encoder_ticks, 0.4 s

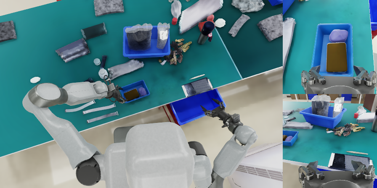R joints 84 -73 -86 117 5 -30 -80, 304 -437 196, 75 35 -56, 42 -91 -1, 89. L joints 129 59 -55 -103 -86 7 9, 437 90 94, 15 -46 -87, -95 -32 0, 89. Camera 55 -4 1326, 29 -2 -96, -9 -100 -1
3002,1217,1067,3379,2105,1708,1138,89,3518,2724,1421,877,1066,2131,2146,89

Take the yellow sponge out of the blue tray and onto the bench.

3002,1217,1067,3379,2105,1708,1138,89,3596,2785,1388,945,1048,2125,2124,80
